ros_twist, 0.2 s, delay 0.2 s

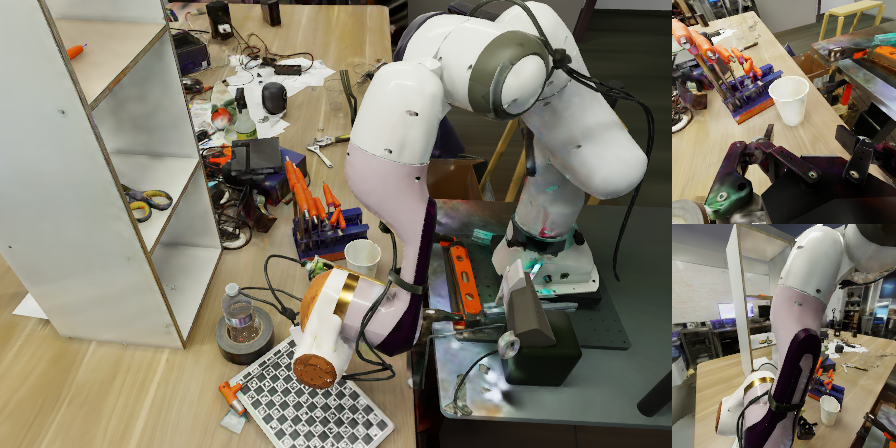R 372 91 133, -14 -87 -48, -96 24 -16, 81. Camera 356 726 943, 7 -71 -70, -100 -9 0

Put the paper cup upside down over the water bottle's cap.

twist: {linear: {x: -0.010, y: -0.047, z: -0.117}, angular: {x: -0.20, y: 0.15, z: 0.27}}
gripper: {position: 0.082}
